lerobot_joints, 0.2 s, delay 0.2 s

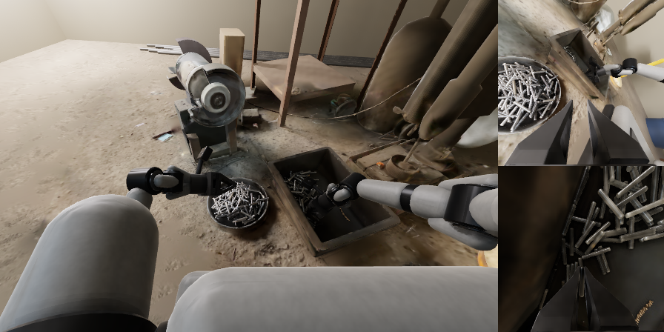R joints -34 32 -61 -62 40 30 -21, 491 -181 51, 18 33 -93, 66 -74 -14, 7. L joints 12 33 8 -125 45 67 -39, 466 117 247, 32 -83 -45, -48 -56 68, 23. Torso joints 12. Base. Camera 65 59 748, 69 0 -72, 0 -100 0
{"right_j1.pos": -34.4, "right_j2.pos": 31.8, "right_j3.pos": -61.5, "right_j4.pos": -61.8, "right_j5.pos": 39.7, "right_j6.pos": 29.5, "right_j7.pos": -21.2, "right_grip.pos": 8, "left_j1.pos": 12.1, "left_j2.pos": 32.9, "left_j3.pos": 8.3, "left_j4.pos": -124.7, "left_j5.pos": 44.7, "left_j6.pos": 67.2, "left_j7.pos": -39.4, "left_grip.pos": 25, "t1.pos": 11.9, "forward.pos": 0.0, "left.pos": 0.0, "turn_left.pos": 0.0}

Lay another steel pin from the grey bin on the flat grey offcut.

{"right_j1.pos": -37.6, "right_j2.pos": 50.2, "right_j3.pos": -63.8, "right_j4.pos": -84.1, "right_j5.pos": 62.6, "right_j6.pos": 34.6, "right_j7.pos": -4.3, "right_grip.pos": 0, "left_j1.pos": 12.1, "left_j2.pos": 32.9, "left_j3.pos": 8.3, "left_j4.pos": -124.7, "left_j5.pos": 44.7, "left_j6.pos": 67.2, "left_j7.pos": -39.4, "left_grip.pos": 26, "t1.pos": 11.9, "forward.pos": 0.0, "left.pos": 0.0, "turn_left.pos": 0.0}
